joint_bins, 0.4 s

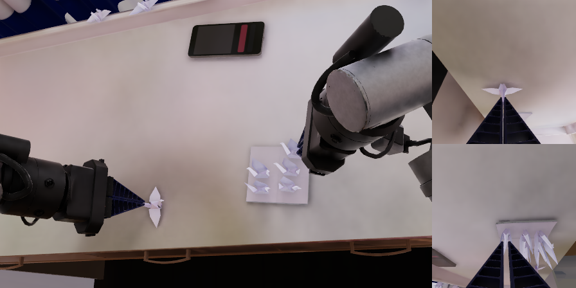R joints -27 -34 15 -94 -58 83 34, 379 -146 44, 10 38 -92, -98 18 -3, 9. L joints -23 54 -32 -105 74 68 -33, 313 149 40, 3 -42 -91, 100 -1 4, 4. Camera 139 -222 726, 35 29 -89, -1 -95 -31

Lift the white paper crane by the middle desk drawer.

125 113 111 100 107 152 141 34 112 133 141 119 146 140 119 7
